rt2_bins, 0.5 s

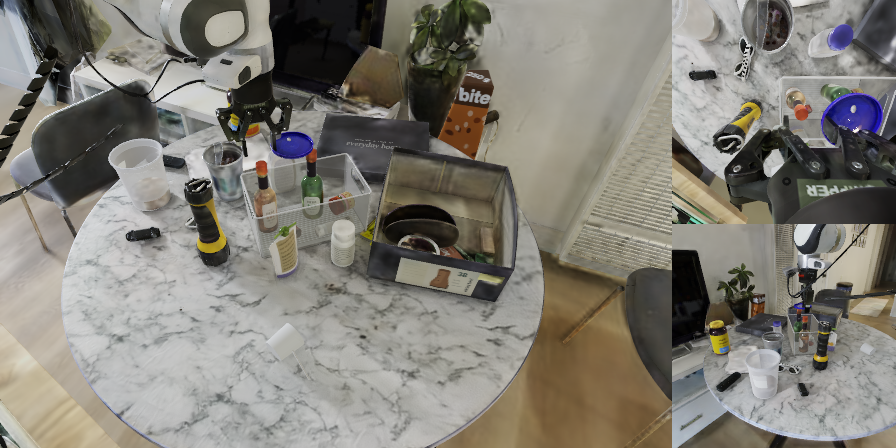R 640 87 224, 0 1 -100, 83 -56 0, 54. Camera 133 -467 742, 58 41 -70, 60 -80 2

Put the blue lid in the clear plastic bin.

0 128 128 128 128 128 128 100
